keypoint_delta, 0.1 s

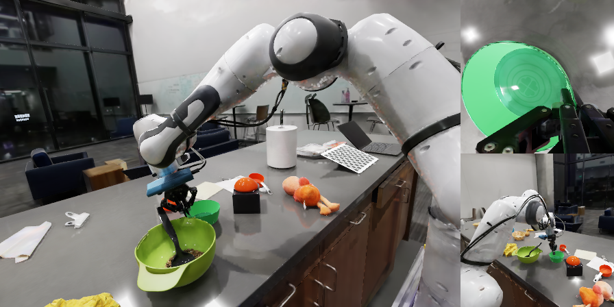R -172 383 676, 26 96 6, -94 26 -20, 4. Camera 413, -2 25 97, 100 7 0

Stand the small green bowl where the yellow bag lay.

R500496501495501497504498498
